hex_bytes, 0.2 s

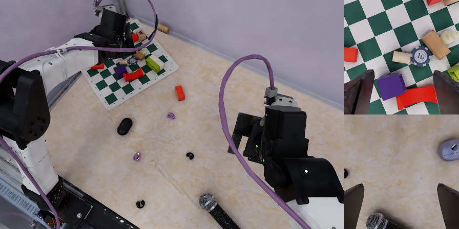R 216 562 158, 16 81 56, 96 -1 -26, 87. L -190 645 537, -14 66 74, 97 -4 22, 69. Camera 753, 1 92 40, 100 -1 0

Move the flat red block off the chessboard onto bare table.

80080080080080080000080C6AD8177EA85F82E32E
